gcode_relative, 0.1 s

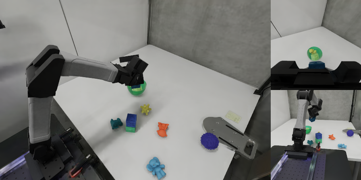R 519 -3 251, 66 57 -48, 71 -69 16, 47. Camera 108 -412 731, 52 51 -69, 70 -71 0

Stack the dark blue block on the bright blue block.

G91 G1 X-6.5 Y-4.3 Z-0.6 A-0.4 B0.8 C-0.7 S4.9
